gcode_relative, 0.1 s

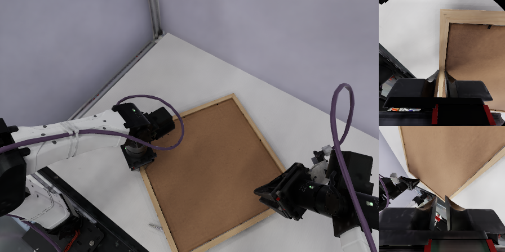R 336 -86 164, 13 55 -82, -15 -81 -57, 24. L 240 242 53, -2 25 -97, 88 -45 -13, 16. Camera 137 -6 756, 37 26 -89, 57 -82 0

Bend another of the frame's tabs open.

T1 G91 G1 X0.0 Y0.0 Z0.0 A0.0 B0.0 C0.0 S24.1
T2 G91 G1 X-10.4 Y1.8 Z-1.1 A0.0 B-0.1 C2.4 S0.0
